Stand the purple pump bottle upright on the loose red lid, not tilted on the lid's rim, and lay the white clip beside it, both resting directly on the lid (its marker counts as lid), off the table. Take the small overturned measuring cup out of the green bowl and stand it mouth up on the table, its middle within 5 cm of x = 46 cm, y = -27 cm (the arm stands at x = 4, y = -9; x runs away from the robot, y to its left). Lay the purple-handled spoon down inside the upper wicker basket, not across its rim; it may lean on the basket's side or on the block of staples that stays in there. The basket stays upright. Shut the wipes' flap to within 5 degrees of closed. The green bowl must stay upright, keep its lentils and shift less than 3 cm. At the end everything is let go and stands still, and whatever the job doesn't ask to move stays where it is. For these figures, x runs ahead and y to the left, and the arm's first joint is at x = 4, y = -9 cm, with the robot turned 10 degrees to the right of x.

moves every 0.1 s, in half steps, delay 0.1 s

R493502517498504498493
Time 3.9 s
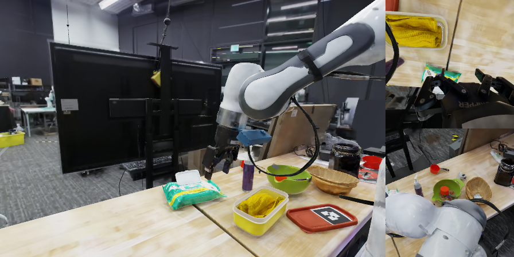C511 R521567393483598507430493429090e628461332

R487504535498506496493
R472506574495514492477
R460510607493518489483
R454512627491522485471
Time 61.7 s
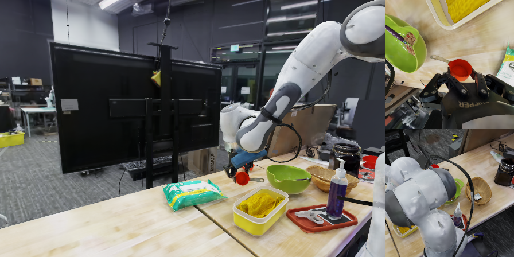C511 R559594453527594522412534466061e604465365

R499492456431450485490
R501498462431450479490
R501502466432450475490
R502504470434450469490
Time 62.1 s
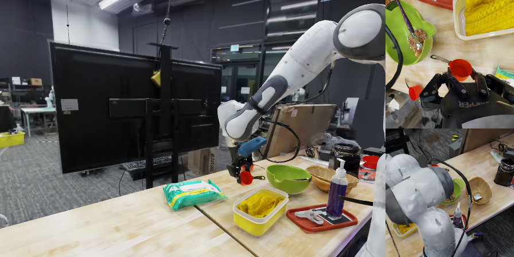C511 R562593449535594500428527436061e600467368

R504506474436452467490
R506506478439452461490
R507504483441454457490
R511502489447454454490
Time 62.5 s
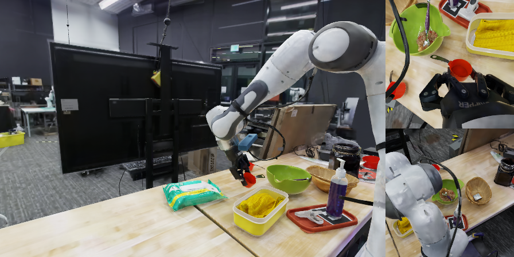C511 R566595446553583486452517414061e590473375

R516498499453454452490
R516496503461460453490
R514492503467464455490
R510488501475470464490
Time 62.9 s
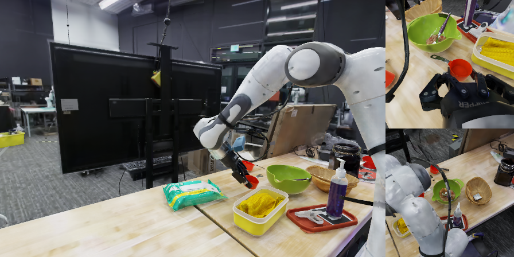C511 R570596447574566486475508404061e580481381

R506486498478476468490
R502498494484482477490
R499510492487488483490
R497524490491494489490
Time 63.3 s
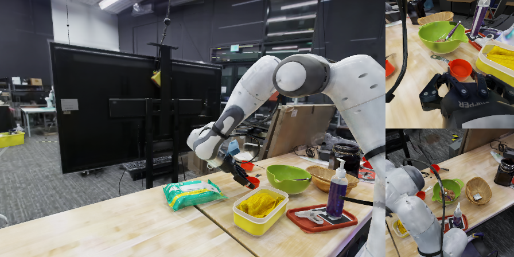C511 R572599449583556490486503401061e575487383

R495532490493498491490
R493530489494498494490
R491526491
R489512491
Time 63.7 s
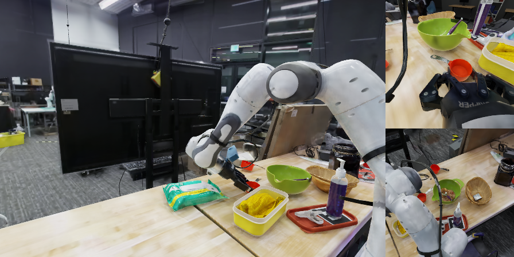C511 R573605448585552490488501401061e572490385

R489500491
R487498491
R487498491
R487498491
R487498491
R489498491498502502518
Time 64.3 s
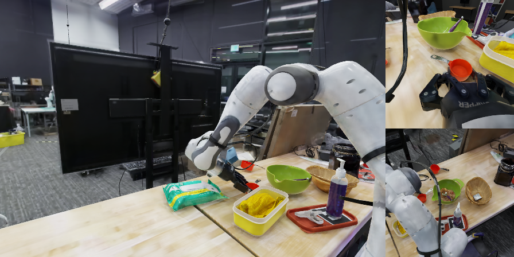C511 R572605448585552491488501401061e571491385

R493498491498502502518
R498498494498502500518
R502498494498504500512
R504498496
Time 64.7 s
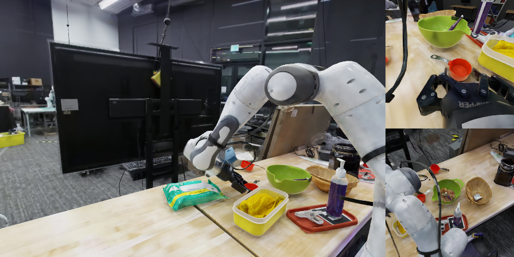C511 R571605448585553491489501401079e571491385

R504496496
R500496494
R498498494
R496500494
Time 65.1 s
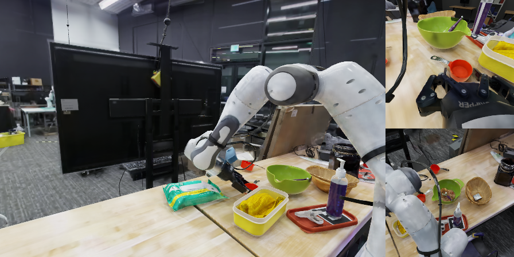C511 R571605448585552490488501401079e571491385

R498500496
hold
hold
hold
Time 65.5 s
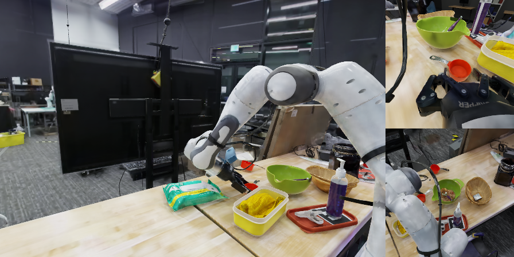C511 R571605447585552489487500401079e571491385

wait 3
R496482500
R490462501
R484426503
R478396502500502504500
R496374504501510512495
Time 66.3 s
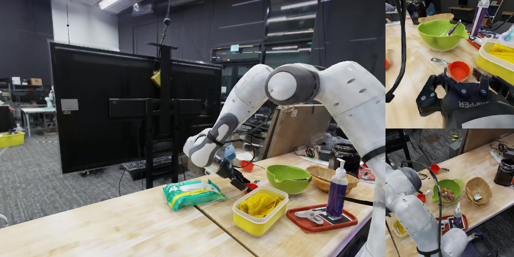C511 R570598448585551488486501401079e573489385

R520364504504520520495
R550368506506530527490
R574376506508538533494
R592408505509546537488
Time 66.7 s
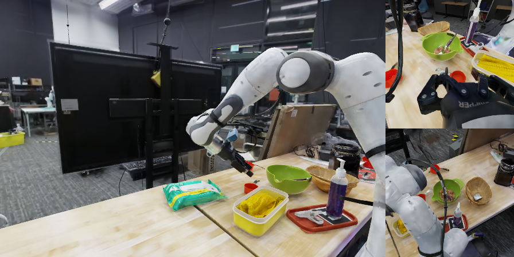C511 R572579450578559479473502404067e581481382

R602438502513550539493
R612470499517556541485
R616494501525560542491
R614508501531562540486
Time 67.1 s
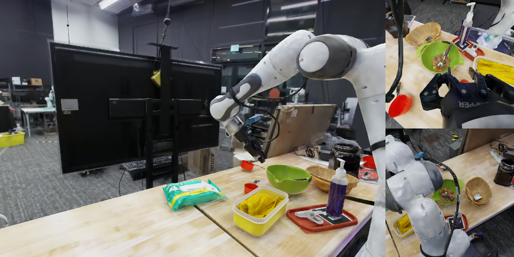C511 R588570453557574464447500415051e595473379

R610512498535564539494
R597510493536558533493
R583508492536554529500
R563506489530544522500
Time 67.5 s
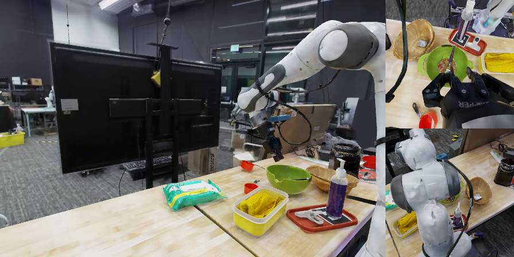C511 R605571456532587462423500436042e608467375

R549506490527538518500
R531506488521528514500
R521508490517520509500
R509508491514512507500
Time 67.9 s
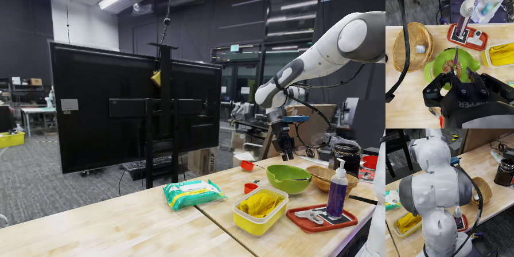C511 R612571456520592466414500449042e615464369

R501508492510508505500
R499508492508504503500
R498508494508504503500
R498506494506502502500
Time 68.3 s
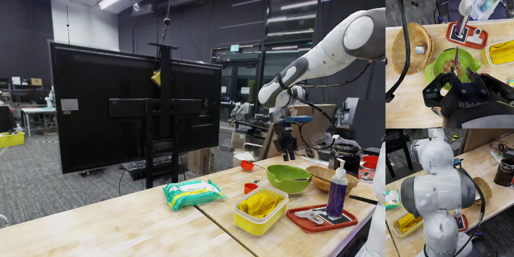C511 R612571456518593468413500451042e617463368

R498506494506502502500
R500504494
R500502494
hold
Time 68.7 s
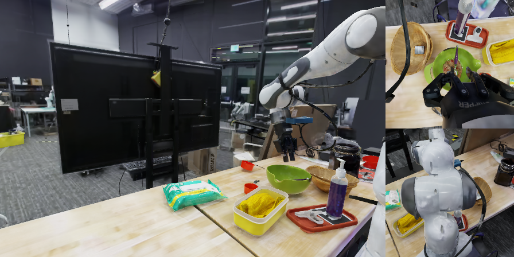C511 R612572455517594469413500452042e618463367

hold
hold
hold
hold
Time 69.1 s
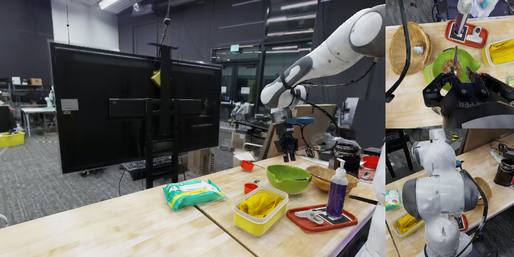C511 R612572455516594470412499452042e618463365

hold
R502500504
R504500504
R504500504
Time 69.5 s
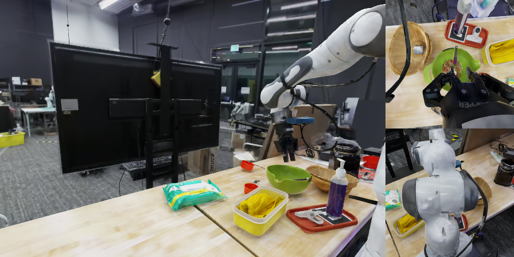C511 R612572455516594470412499452042e618463365

R506514498
R508528495
R515558483
R520582473
R522594470500500498500
R525592468
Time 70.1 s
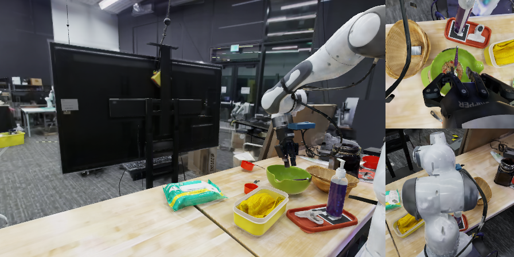C511 R613581452516594470412500452042e618463366

R522578474
R522564478
R517546485
R515534489
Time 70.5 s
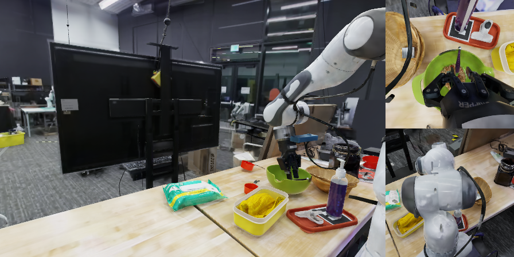C511 R615591448516594470412500452042e617463368

R512520495
R512512499
R510506501
R510504503
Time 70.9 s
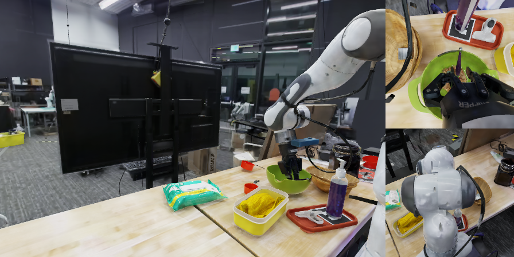C511 R616593447516594470412500452042e617464369

R510504503
R510504501
R510504501
R506502500
hold
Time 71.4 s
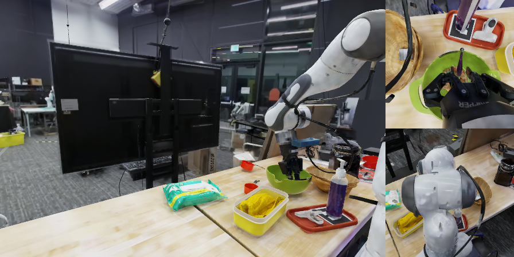C511 R617594448516594470412500453042e617464369

hold
hold
hold
hold
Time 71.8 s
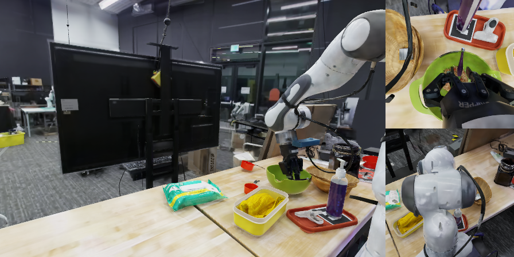C511 R617594448517594470412500452042e617464369

hold
hold
R500500500500502500460
R500500500500502500460
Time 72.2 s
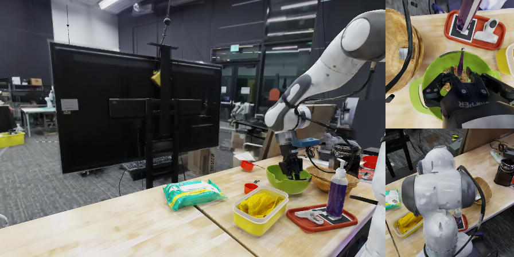C511 R617594448517594470412500452040e617464369

R500500500500502500461
R500500500500502500471
R498500500500502500481
R498500500500502500484
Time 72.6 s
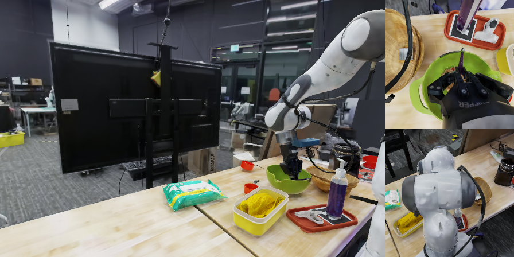C511 R617594448517594470412500452016e617464369

R498500500500502500484
R498500500500502500484
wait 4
R498480500
R498460500
R498422500
R498386498
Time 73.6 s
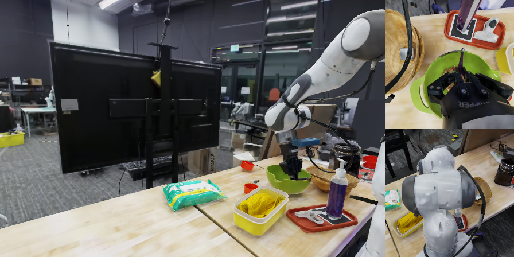C511 R617592448516594470412500453016e618463367

R506374496
R514376497504502500490
R544408499512508505490
R570438503517514507490
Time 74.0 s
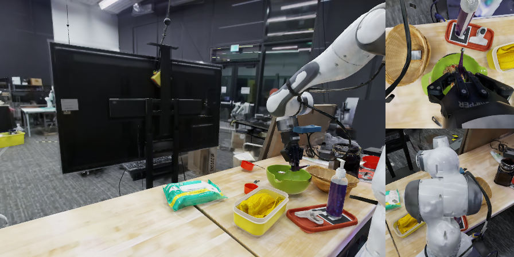C511 R618576450515595472411500454016e622462361

R614466511529522512490
R643488517539530515490
R657502520547532518490
R659506518551532518490
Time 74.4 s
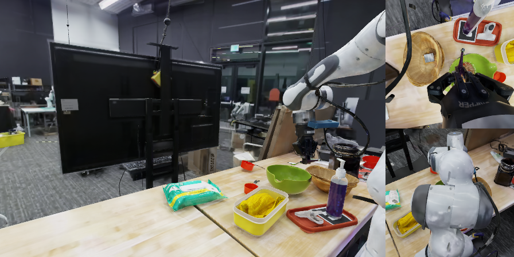C511 R637573455506599487405502469016e629461354

R639504515547526516490
R621504515543522513490
R593502513537516511490
R573502514531514508490
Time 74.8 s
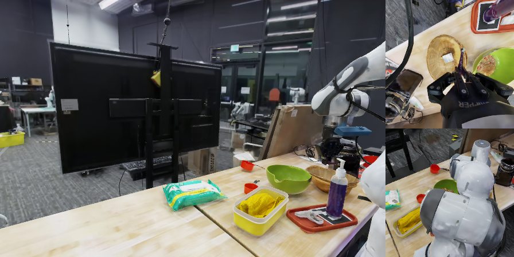C511 R660574459501600509401502486016e635461347

R545502509523508508490
R528500506517504507490
R510500503512500507490
R500498500508498507490
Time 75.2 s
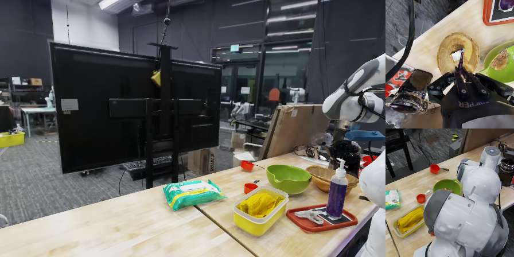C511 R667575461501598518400503492016e636461345

R494498500506496506490
R494498498506496504490
R494498498506494504490
R494498496504494504490
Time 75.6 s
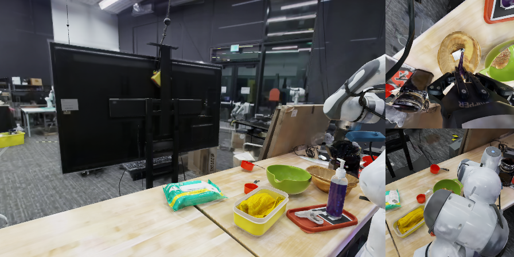C511 R667575461501598519400502492016e636461345

R494498496504496504490
R494496498
R496496500
R496498500
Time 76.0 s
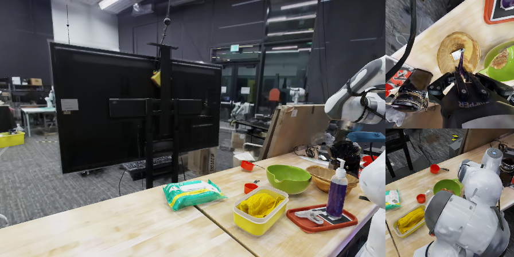C511 R667574460499598520400501491016e637461344

hold
hold
hold
hold
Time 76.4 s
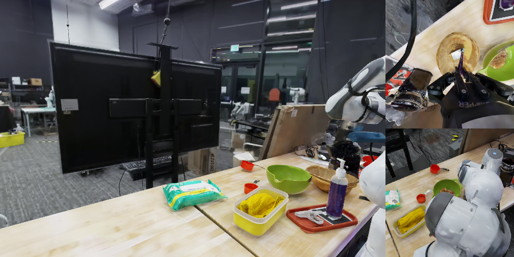C511 R666574460498598521400500490016e637462344

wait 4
R502518502
R502536502498498500490
R500568502
R500596502498494498490
R504606502498494498490
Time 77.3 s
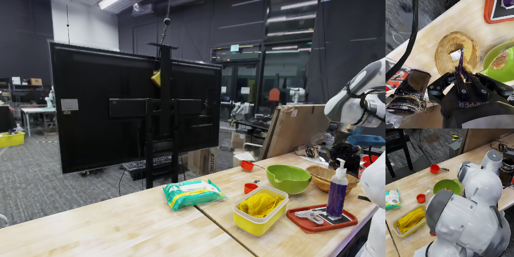C511 R665580461496598522401499490016e636462348

R506606502496494496490
R510590503496496494490
R512574505496496494490
R512556505496496494490
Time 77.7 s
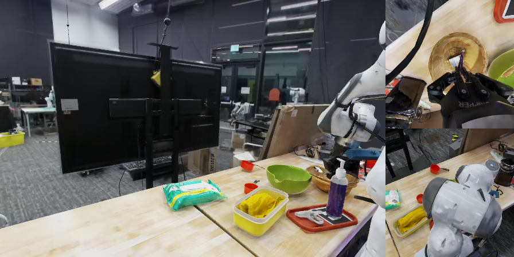C511 R665594460495598521401498488016e632462359

R512544505498498494490
R512526505
R510514505
R508506505
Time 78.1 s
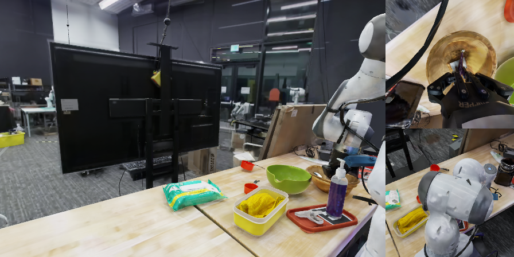C511 R665599460497598521401500488016e628463365

R506502504
R506502504
R506502504
R506502502498498500524
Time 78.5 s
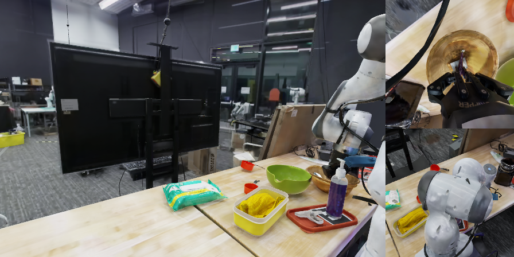C511 R665599461497598521401500487016e628463366

R504502502498498500524
R502502502498500500524
R500500500498500500515
R498500500498500502506
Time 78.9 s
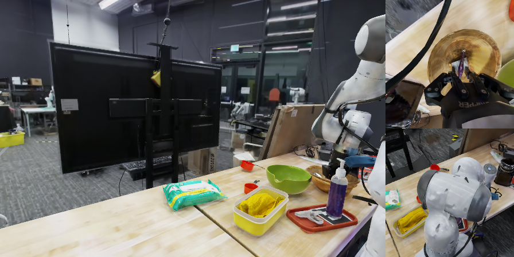C511 R666599461498598521401501487041e627463367

hold
R496500498
hold
hold
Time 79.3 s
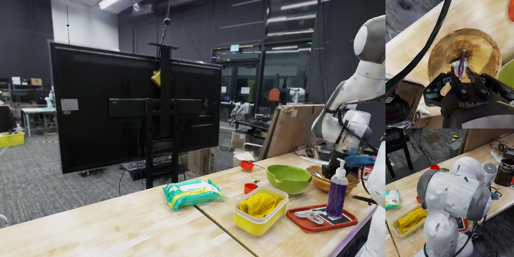C511 R666599461498598520401500487041e627463367

hold
hold
hold
hold
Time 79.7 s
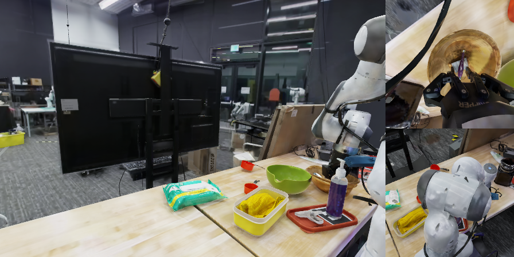C511 R666600461497598520401500487041e628463367

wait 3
R500480500
R500460500
R500420500500500500506
R498384498502502500506
R496364494504502502527
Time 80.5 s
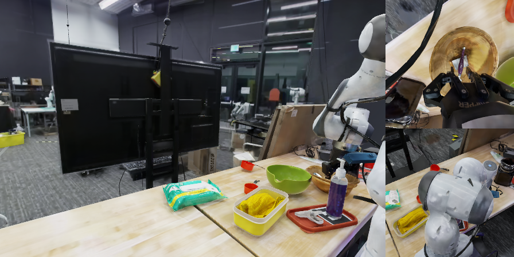C511 R667593462499598518401502486047e631463361

R493358491506502504523
R491376489504502504535
R491396487502504502525
R493428489500504500522
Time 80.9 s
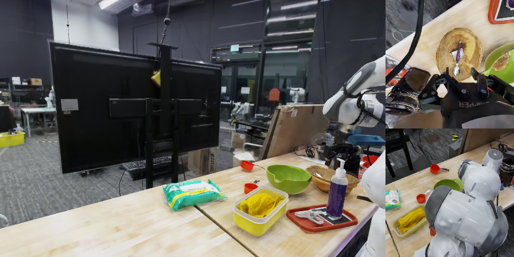C511 R667574462496598521401499485078e637462347

R495454490500504498513
R499478492
R499492492498502494500
R501500492496502494500
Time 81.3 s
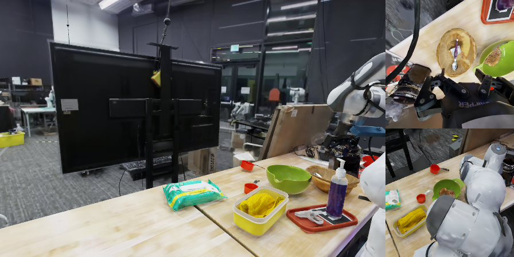C511 R666568462495597522401498486090e638462341

R501502492496502496500
R501502492496504496500
R503502492496504496500
R500500494
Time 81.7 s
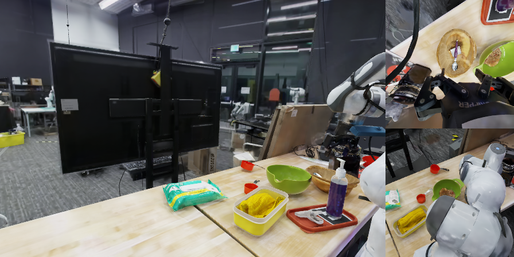C511 R666568461497598521401499486090e638462341

R498500496
R496498498
R494500500
R494500500
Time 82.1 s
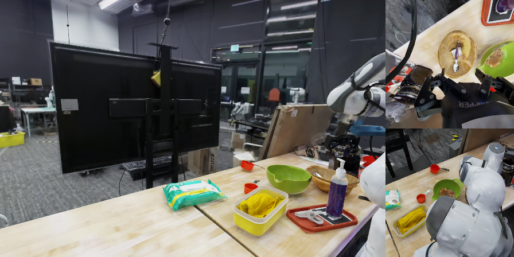C511 R667568461498598520401500487090e638462341

R494502500
R496502500
hold
hold
